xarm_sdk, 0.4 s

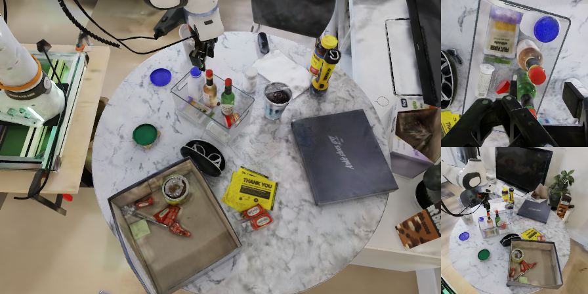R 545 73 238, 2 2 -100, 41 91 2, 55. Camera 602 -595 974, -1 45 -89, 100 2 0
arm.set_servo_cartesian([545.1, 72.8, 237.6, 178.7, 0.7, 155.7])
arm.set_gripper_position(532)

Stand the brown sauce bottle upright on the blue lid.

arm.set_servo_cartesian([552.3, 73.6, 218.8, 179.7, 0.0, 154.4])
